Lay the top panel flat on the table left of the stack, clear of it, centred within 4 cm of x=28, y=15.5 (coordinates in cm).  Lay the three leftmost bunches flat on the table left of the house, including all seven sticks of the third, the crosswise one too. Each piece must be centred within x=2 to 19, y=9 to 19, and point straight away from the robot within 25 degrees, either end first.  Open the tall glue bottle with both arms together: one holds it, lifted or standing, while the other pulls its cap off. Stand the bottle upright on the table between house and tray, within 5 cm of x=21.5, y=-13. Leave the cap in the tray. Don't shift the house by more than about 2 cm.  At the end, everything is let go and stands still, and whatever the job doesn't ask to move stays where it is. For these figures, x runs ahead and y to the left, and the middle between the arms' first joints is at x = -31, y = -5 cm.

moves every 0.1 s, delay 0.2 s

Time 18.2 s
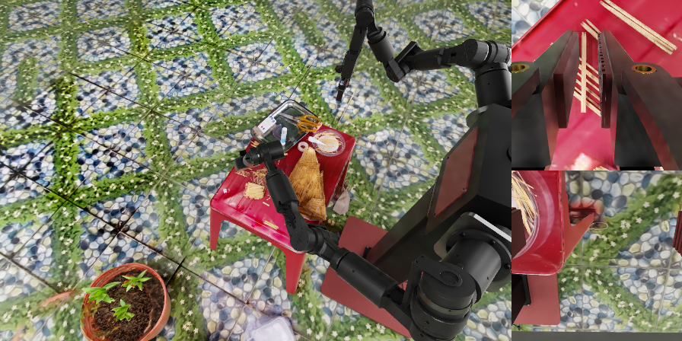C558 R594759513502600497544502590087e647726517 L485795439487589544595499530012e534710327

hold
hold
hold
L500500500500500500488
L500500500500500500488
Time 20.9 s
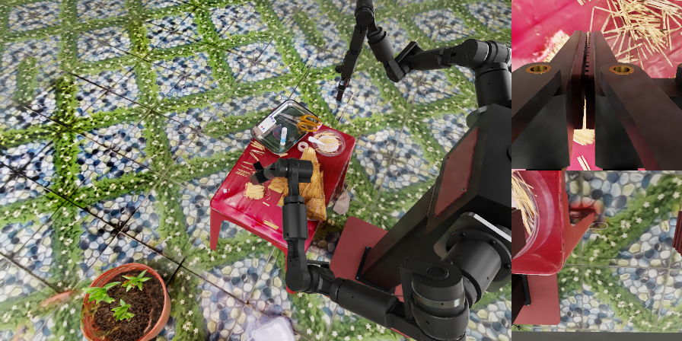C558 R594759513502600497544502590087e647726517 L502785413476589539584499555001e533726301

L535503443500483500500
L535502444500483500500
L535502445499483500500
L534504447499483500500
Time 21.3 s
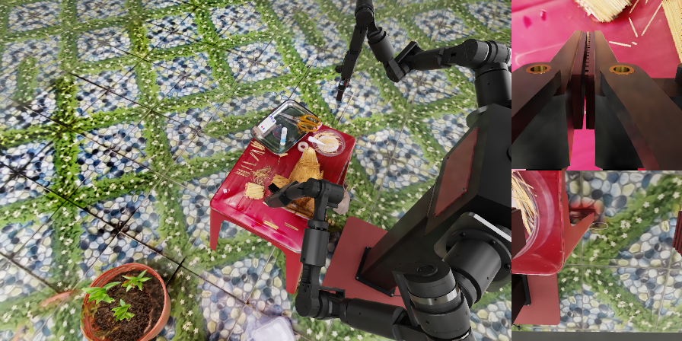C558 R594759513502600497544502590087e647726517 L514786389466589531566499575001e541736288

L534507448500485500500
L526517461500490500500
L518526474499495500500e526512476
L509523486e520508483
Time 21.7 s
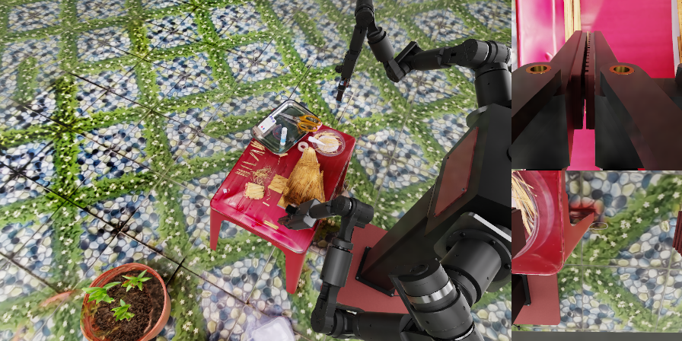C558 R594759513502600497544502590087e647726517 L526788369460589523549499587001e551743279

L505518492
L502510497
L501504499
L500500500500500500514
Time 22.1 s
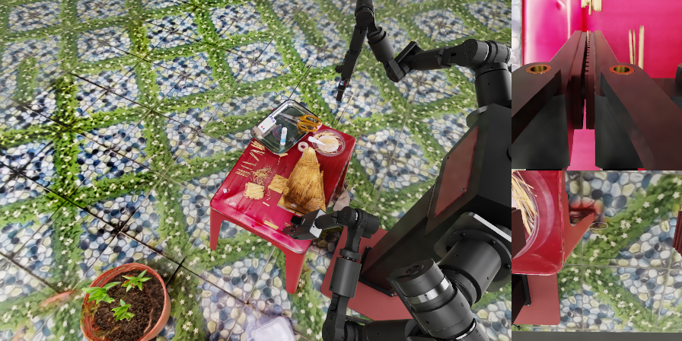C558 R594759513502600497544502590087e647726517 L529796366460589522547500588001e557745273

L500500500500500500512
L500500500500500500510e506502501
Le506502501
hold
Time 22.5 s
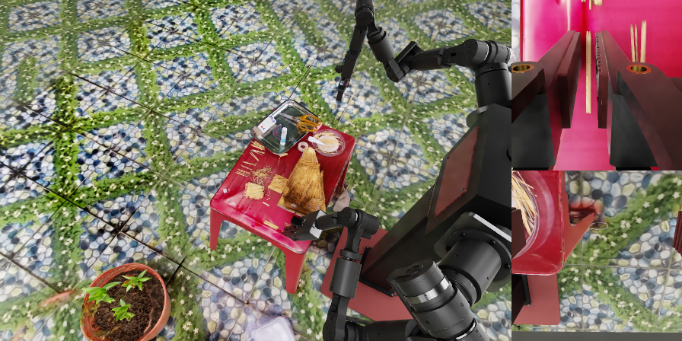C558 R594759513502600497544502590087e647726517 L529796366460589522548500588011e558746273

hold
hold
L499491501
L499483502
L491476515
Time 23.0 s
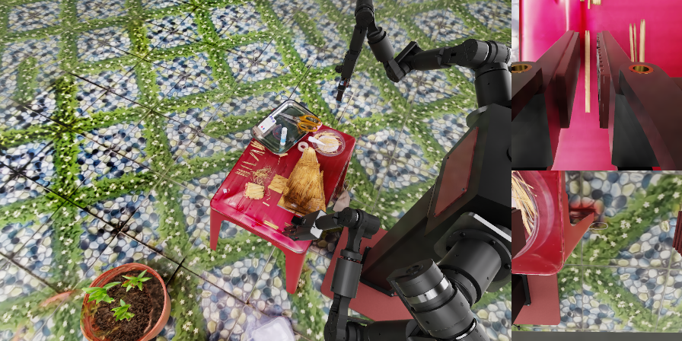C558 R594759513502600497544502590087e647726517 L529796365460589521547501588011e558746275

L483472528501499500500
L473481543502498501510
L468492551501498502510
L466497554501499502513
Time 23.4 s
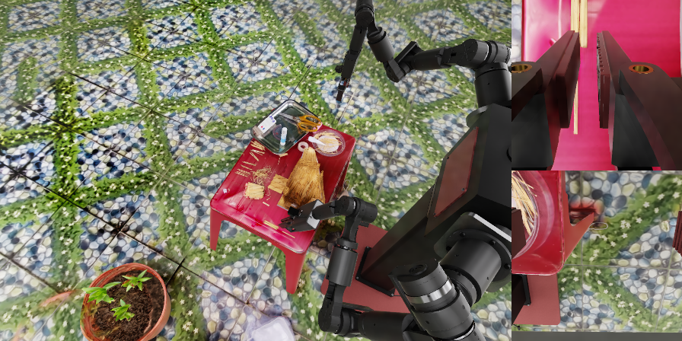C558 R594759513502600497544502590087e647726517 L522786375459589521546500589013e554743286

L466497555501499502508
L465498554501498502511
L466498554501499502508
L466497554501499502511e484471541
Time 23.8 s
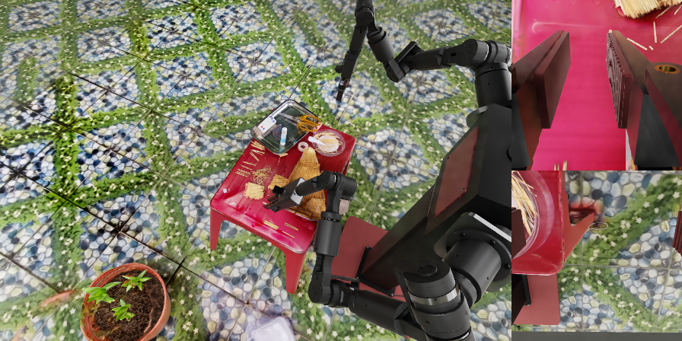C558 R594759513502600497544502590087e647726517 L508786397456587521544501590026e548736303

L466497554501498502508e486466543
L465497554501499503511
L465497555501499502508
L471507547501499501508
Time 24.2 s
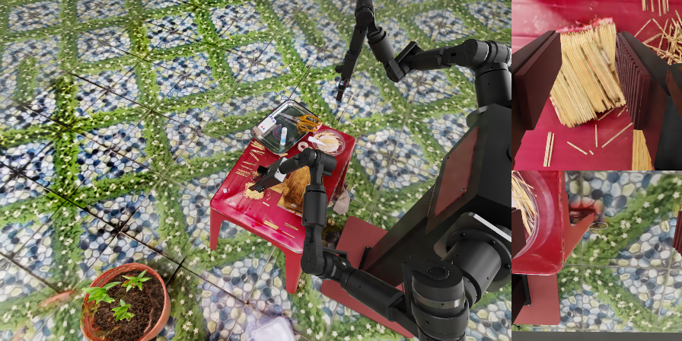C558 R594759513502600497544502590087e647726517 L493786418453586521541500591038e544725320

L476514541501499502505
L486519525
L495518513e508486517
L500511506e502493506
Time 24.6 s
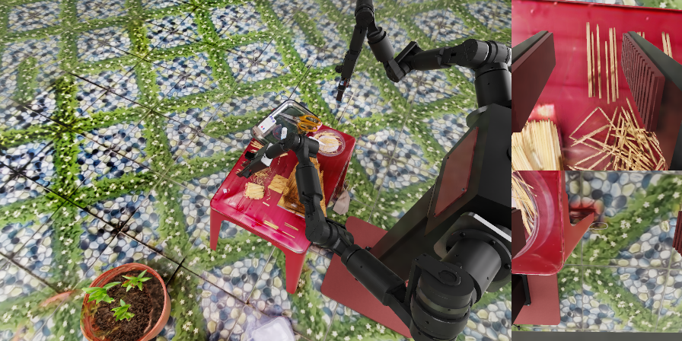C558 R594759513502600497544502590087e647726517 L483791434451584522540500592044e547714335

L499503501
hold
hold
hold
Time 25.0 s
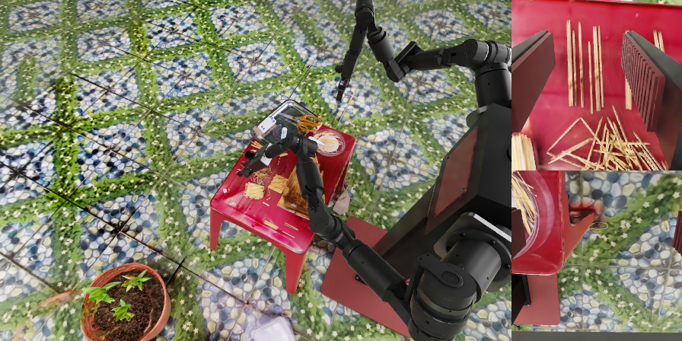C558 R594759513502600497544502590087e647726517 L484794436452585522540500592044e549711338

L500502498501497501495
L499504495501494503495
L499504497500497503500
L501506499
L501506500
L500505499
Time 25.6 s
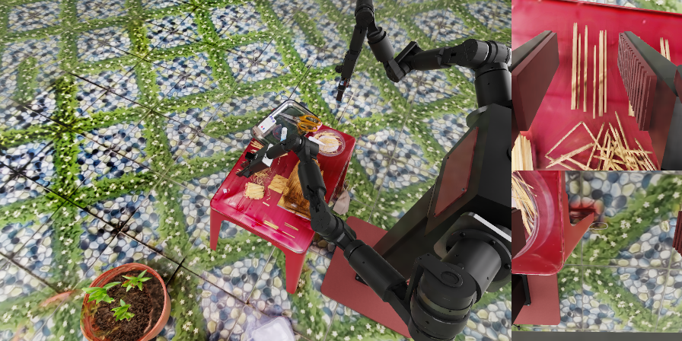C558 R594759513502600497544502590087e647726517 L483795435448583520535500594039e550712339

L500503500e496498498
L500501500e495497498
hold
hold
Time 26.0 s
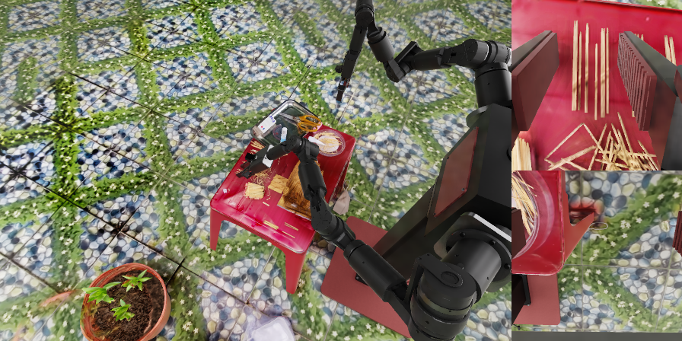C558 R594759513502600497544502590087e647726517 L483796435447583520536500593039e550711339

hold
L501501500500500500471
L500500500500500500471
L500500499500500500481
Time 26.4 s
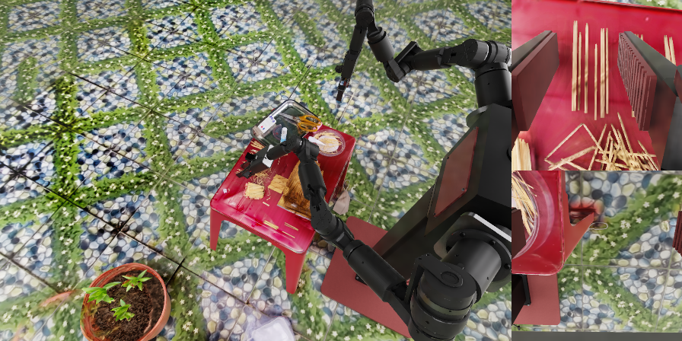C558 R594759513502600497544502590087e647726517 L483796435447582520536500593030e549711339

L500501498
hold
hold
L501497500500500500506
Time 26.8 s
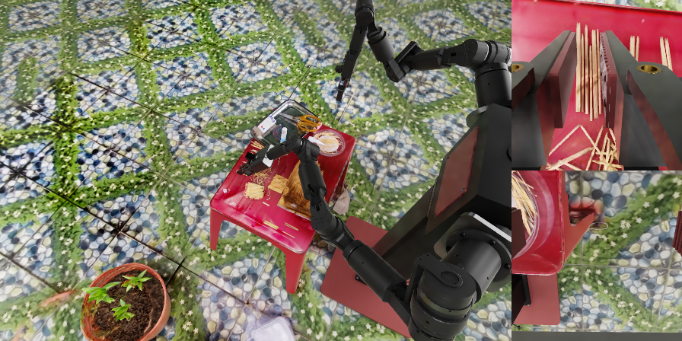C558 R594759513502600497544502590087e647726517 L483796435447582521536500593015e549711338

L501494500
L500487500
L499480500
L499486500
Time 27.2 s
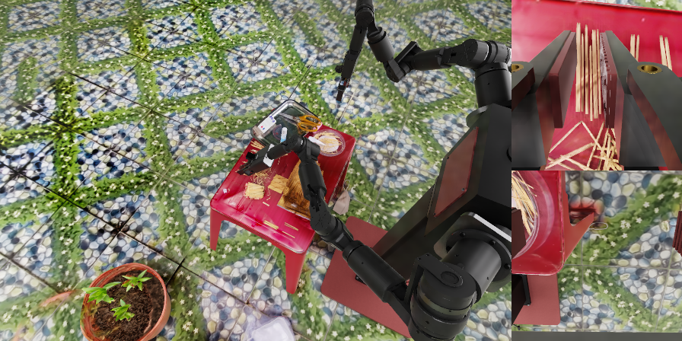C558 R594759513502600497544502590087e647726517 L483794435447582520536500593015e548711338

L499495501
hold
Le496496500
L505494493
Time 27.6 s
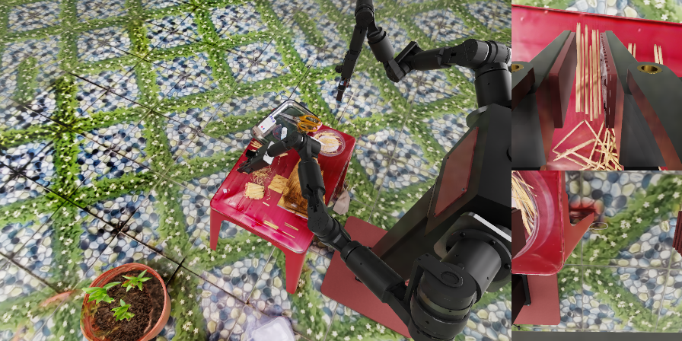C558 R594759513502600497544502590087e647726517 L483790435447582520536500593015e546711336

L507488486
L517488472500501500500
L525492457500502499500
L531497447500504499500
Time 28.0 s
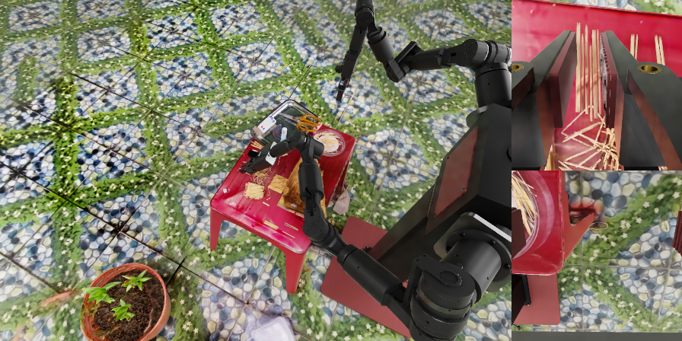C558 R594759513502600497544502590087e647726517 L487787429447583521537500593015e542714329

L534502443500504500500e492534443
L536505441499504500500e499532444
L538505441499505499500
L538506442499505499500
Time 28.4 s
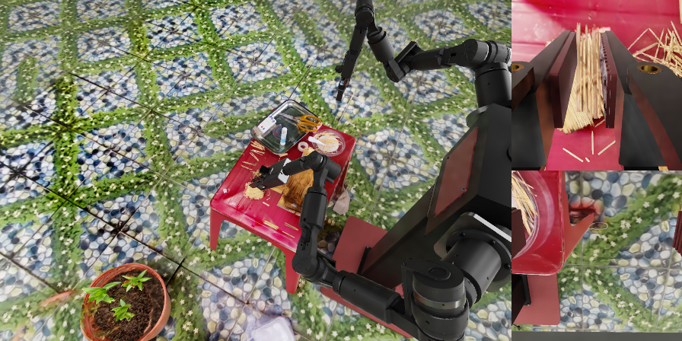C558 R594759513502600497544502590087e647726517 L501785408449583524542500591015e536725308

L537508443499505499500
L529519456499503499500
L522529468
L514527482
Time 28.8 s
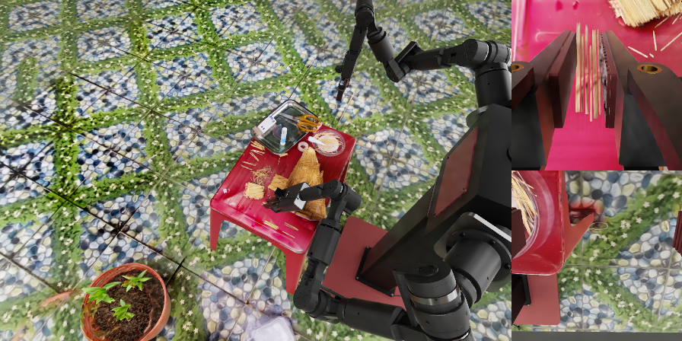C558 R594759513502600497544502590087e647726517 L513787387450583526546499589015e538733290

L509521491
L505513497
L504507499
L504504499500501500514
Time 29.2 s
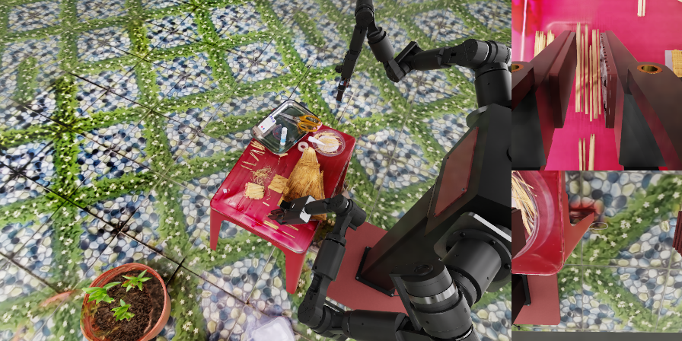C558 R594759513502600497544502590087e647726517 L516794382451583526546499589015e540736283

L504503499500501500508
L504503499499501499505
L504503500
L503502500
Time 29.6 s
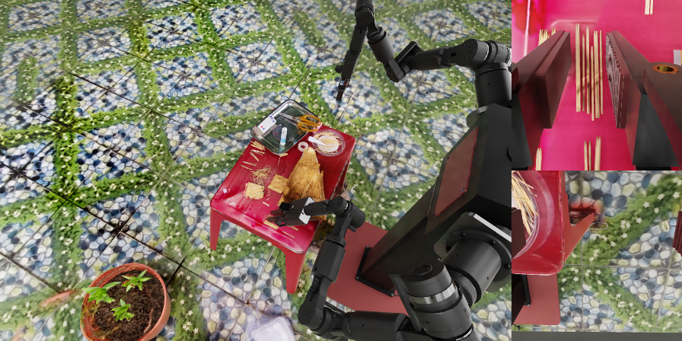C558 R594759513502600497544502590087e647726517 L515795382450583526546500589023e540736282

hold
hold
hold
hold
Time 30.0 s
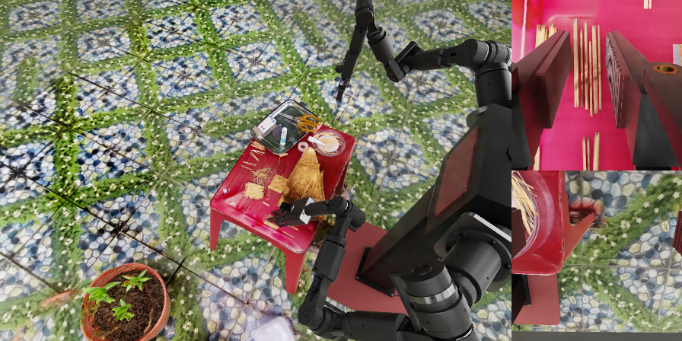C558 R594759513502600497544502590087e647726517 L516796382451583526546500589023e540736283

L499492501
L499483502
L492476514499494495513
L485473526498487490513
L478480541498479485532
L475491549496474481525
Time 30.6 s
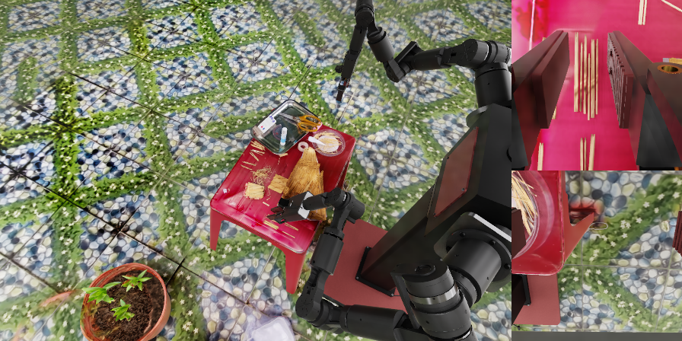C558 R594759513502600497544502590087e647726517 L513788386454587520539499592033e538731295

L477497549496476481534
L479498546497478483521
L484501533498486490517
L490502524500494495507
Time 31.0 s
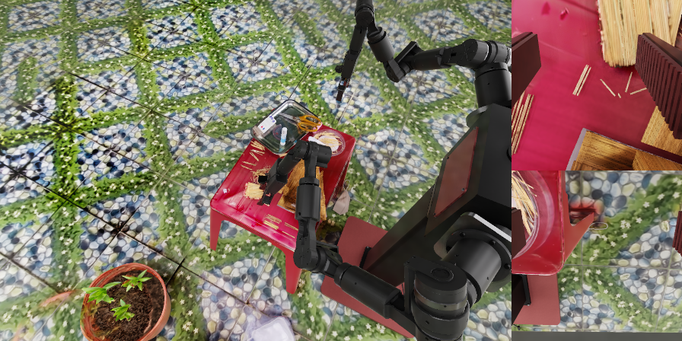C558 R594759513502600497544502590087e647726517 L502787403474597501504500600071e538718322

L496503511
L499501503
hold
hold
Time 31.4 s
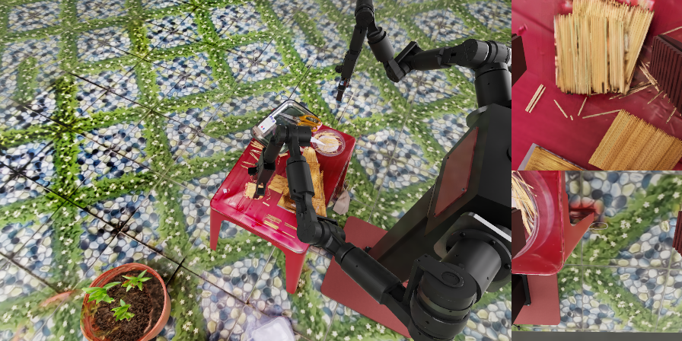C558 R594759513502600497544502590087e647726517 L499788409479598500498500600076e539709333

hold
L499506500500499497491
L498512500500498493491
L498515499500498495491
L499515500
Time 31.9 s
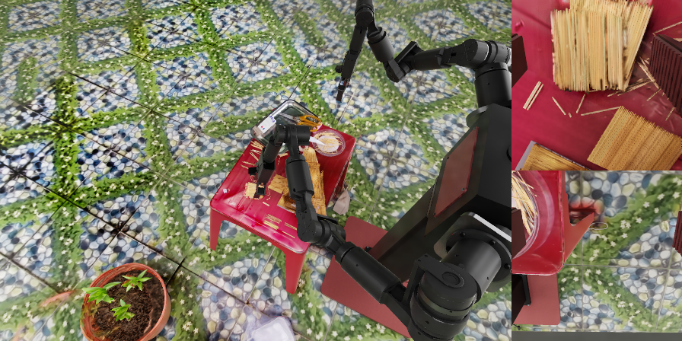C558 R594759513502600497544502590087e647726517 L499790409483599499498500600068e540709333

L501512500
L501508499
L500505499
L500505500e497495500
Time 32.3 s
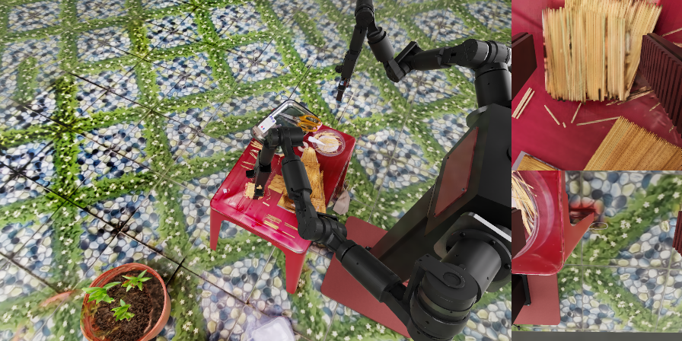C558 R594759513502600497544502590087e647726517 L499794409485599500496499600066e540708334

L500503500e497495501
L498501499
hold
hold
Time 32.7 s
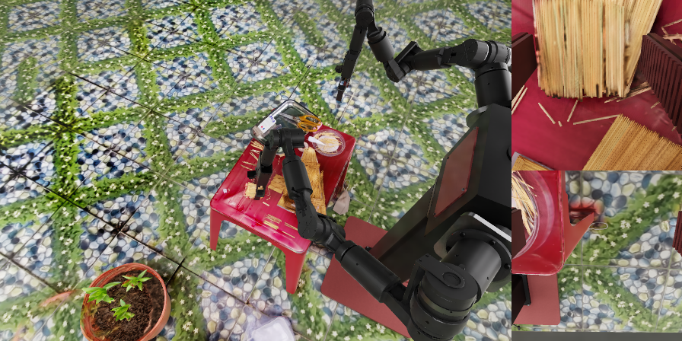C558 R594759513502600497544502590087e647726517 L500796410485599500497499600066e540707334

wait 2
L500499499500500499493
L500497499500500499493
L500497500500499500488
L500498500500500500494
L500499500500500500487
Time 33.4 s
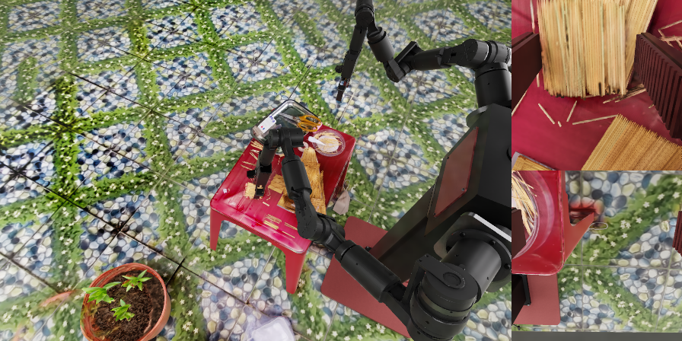C558 R594759513502600497544502590087e647726517 L500795410486599500497499600058e539707334

L500500500500500500489
L500500500500500500491
L500500500500500500494
L501500500500500499494
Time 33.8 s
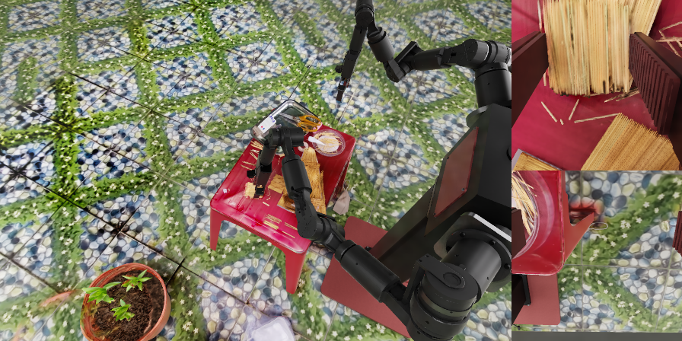C558 R594759513502600497544502590087e647726517 L500795410486599500497500600052e539707334

L501501500500500499494
L500497500500500500504
L500494499
L501489500
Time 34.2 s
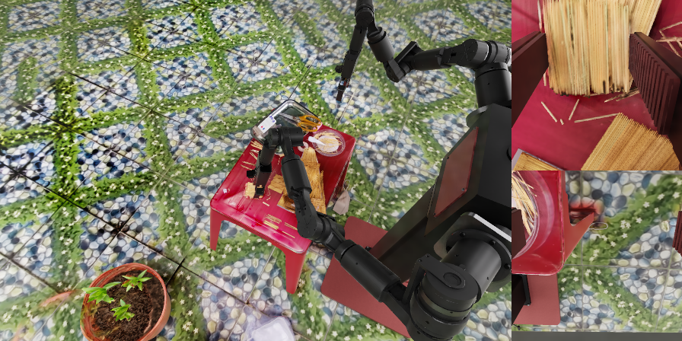C558 R594759513502600497544502590087e647726517 L500795410486599500497500600052e539707334

L500484500
L500490500
L500496501e496495499
Le497495500
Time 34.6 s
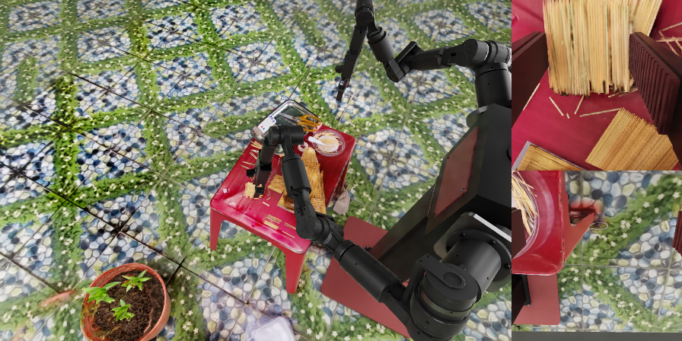C558 R594759513502600497544502590087e647726517 L499791409486599500497500600052e538706334

hold
hold
hold
hold
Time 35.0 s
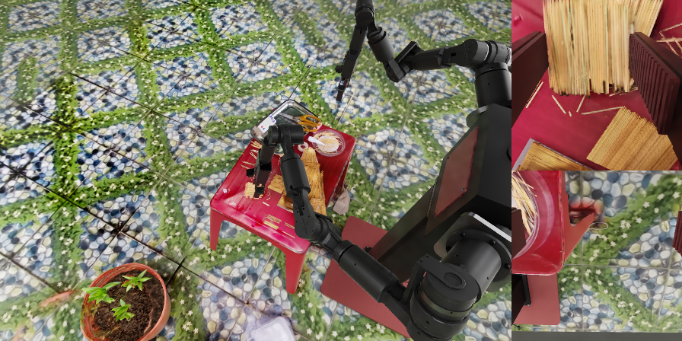C558 R594759513502600497544502590087e646727517 L500791409486599499496500600052e536706332

R492500494500496502500 L495500492500505500500
R483501489500491504500 L490500484500510500500
R468503479499483507494 L481501468500518500500
R457504472499478509494e494493502 L474502456500524500500
R449504467499474511490e492492502 L475512459500519500500
R445505465499471512495 L481521468500513500500
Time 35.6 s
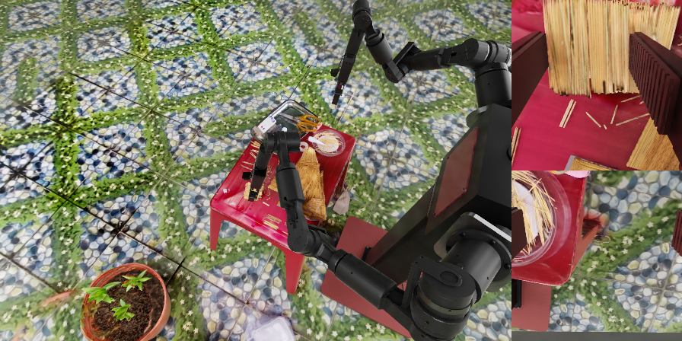C558 R582761505493600496523506597081e644726515 L493790399486599504524500597052e531710322

R443504463498472512494 L491522482499506500500
R443504463498472512500 L497518492
R443504463498472512493 L500510498
R444505463498472512495 L500504500
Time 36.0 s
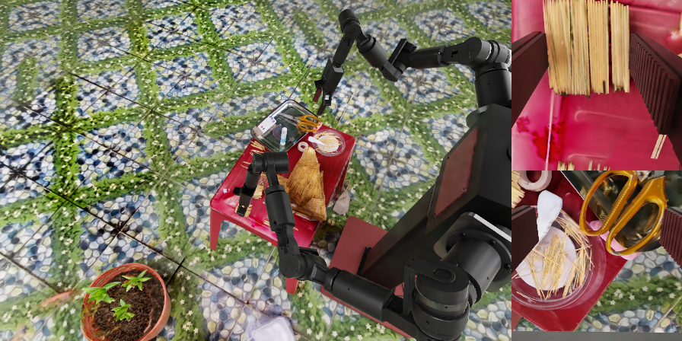C558 R559762491478597488478507597073e640723514 L487797390487599504533500594052e527714311

R448504465498474511493 L500501500500500500514
R452504467498476510500 L500500500500500500513
R463503475499483508500 L500500500500500500510
R474502483499489505500
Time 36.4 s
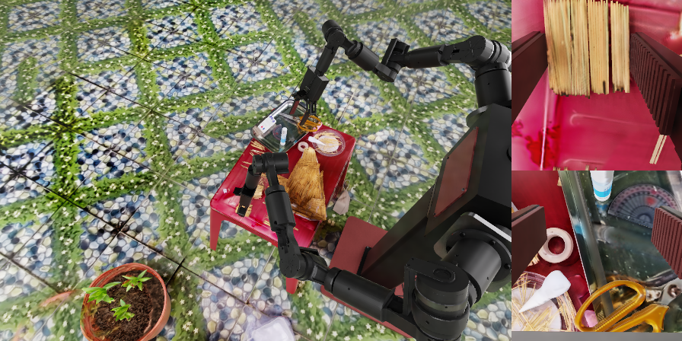C558 R537764477470592476441502580064e633721510 L488798390487599505534500594060e527715311

R488501491499494502500
R497500497
hold
hold
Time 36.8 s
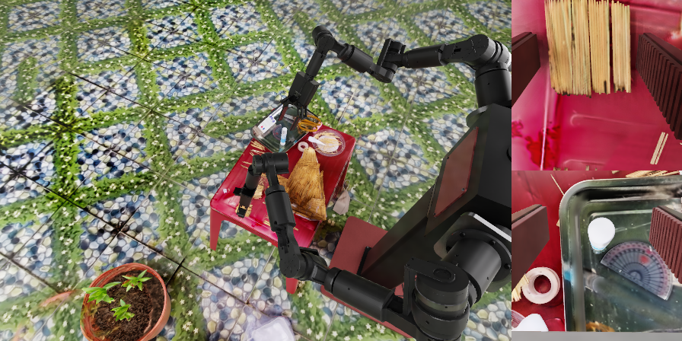C558 R531764473468590472433499574064e630720507 L488798390487599505534500594062e527714311

hold
R500510500500500500489 L501492501
R500521501500500500488 L501483502
R500526501500500500482 L504468506502504500500
R501527502500500500492 L507455512504508501500
R501516501500500500479 L513463523509522504496
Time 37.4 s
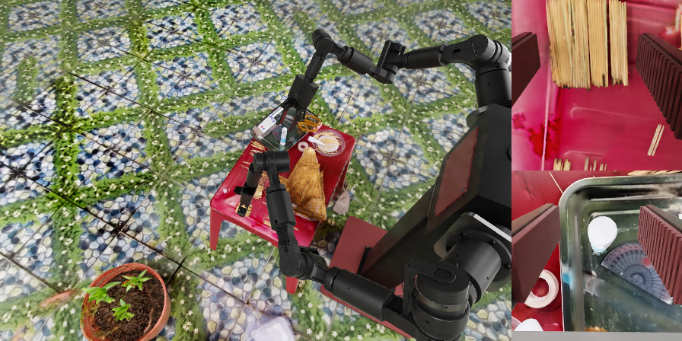C558 R530770473468590471433499574048e631721507 L489792391486599505536500593062e526714310

R501506500500500499485 L520476532514535506500
R500501500500500500475 L524488531516539506494
R500500500500500500487 L524492530516539506500
R500500500500500500490 L524494530516538506494
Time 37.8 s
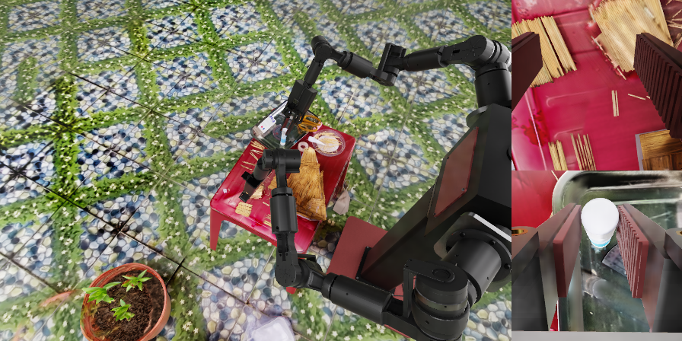C558 R531775473468590471433500574021e633723506 L497780403487595528574490567058e523715303

R500500500500500500491 L524494531516538506500
R500494500500500500491 L524494531516538505493
R500488500 L524494531516538505500
R500479501 L521494528514534504494e503503509
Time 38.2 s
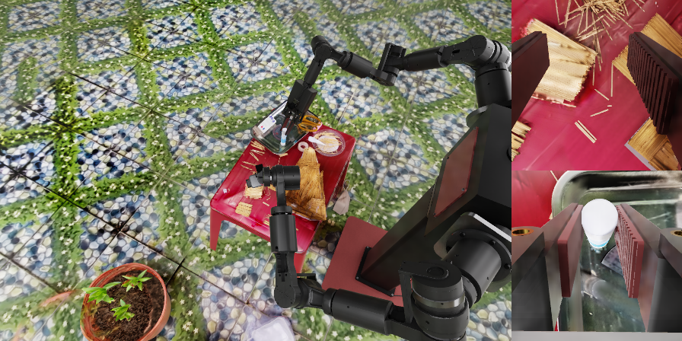C558 R531775473469591471433500574020e632723507 L508777417504585553599490509050e523718294

R499470500 L519494526513530503500e504500519
R499480500 L516494522510522501500
R499493500 L511496515506514500500
L505498508503507500500
